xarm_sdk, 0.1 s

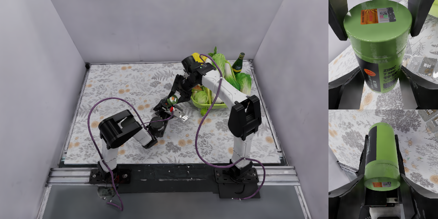R 340 -14 174, 16 52 -84, -21 -81 -55, 49. L 352 27 113, 95 -31 4, -23 -79 -57, 49. Camera -197 11 943, 52 3 -85, 0 -100 -3
right.set_servo_cartesian([340.2, -13.7, 174.3, -146.8, -1.1, -15.6])
right.set_gripper_position(449)
left.set_servo_cartesian([351.6, 27.0, 113.2, -85.8, -55.0, -111.7])
left.set_gripper_position(450)

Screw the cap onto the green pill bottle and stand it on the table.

right.set_servo_cartesian([338.2, -14.8, 177.1, -145.3, 6.6, -25.9])
right.set_gripper_position(67)
left.set_servo_cartesian([351.6, 25.7, 117.0, -84.3, -55.1, -113.0])
left.set_gripper_position(58)
